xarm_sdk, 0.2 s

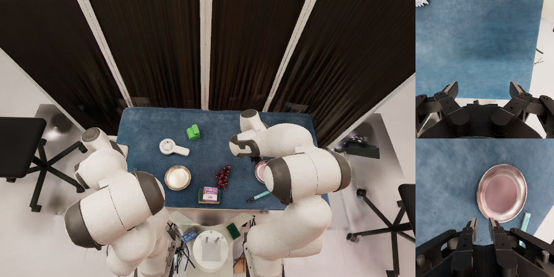R 407 -225 84, -26 -23 -94, -73 -60 34, 20. L 332 448 141, 0 0 -100, -100 1 0, 85. Camera -82 26 1231, 47 0 -88, 2 -100 1
right.set_servo_cartesian([407.0, -225.1, 83.8, 160.0, -0.6, -50.5])
right.set_gripper_position(199)
left.set_servo_cartesian([331.7, 447.8, 140.5, -179.8, -0.2, -90.4])
left.set_gripper_position(849)

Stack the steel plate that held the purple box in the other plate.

right.set_servo_cartesian([416.4, -237.6, 78.7, 158.9, -0.4, -48.4])
left.set_servo_cartesian([331.6, 447.8, 140.7, -179.8, -0.2, -90.5])
left.set_gripper_position(850)
